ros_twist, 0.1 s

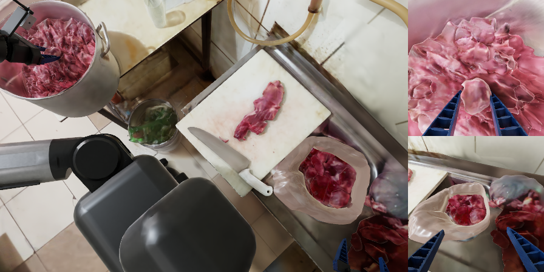R 342 -415 169, 76 29 -58, 38 -93 2, 101. L 19 652 171, 49 13 -86, 26 -97 0, 43. Camera 144 30 830, 12 14 -98, 76 -65 0

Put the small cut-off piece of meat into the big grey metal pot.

right_twist: {linear: {x: 0.000, y: 0.000, z: 0.000}, angular: {x: 0.00, y: 0.00, z: 0.00}}
right_gripper: {position: 0.101}
left_twist: {linear: {x: 0.001, y: -0.005, z: -0.005}, angular: {x: 0.00, y: 0.00, z: 0.00}}
left_gripper: {position: 0.068}
